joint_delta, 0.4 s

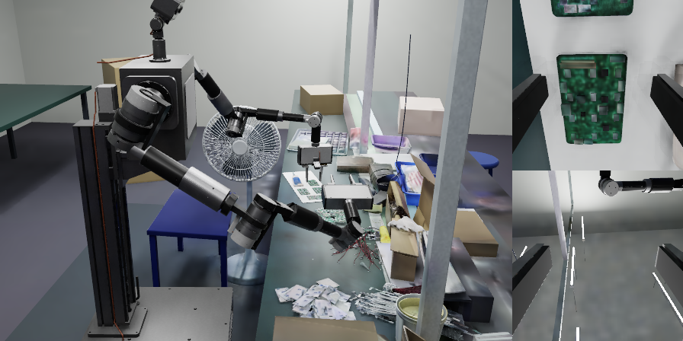R joints 151 -78 -11 43 20 67 49, 659 -3 260, -1 99 17, -100 -1 1, 56. L joints -119 -57 120 -74 -41 89 64, 632 580 33, -1 0 -100, -98 -19 1, 56. Torso joints 556. Base. Camera 379 -1634 883, -1 94 -34, 100 1 0

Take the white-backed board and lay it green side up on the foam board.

R500500500500500500500499 L482518492455483553484499 B500500500
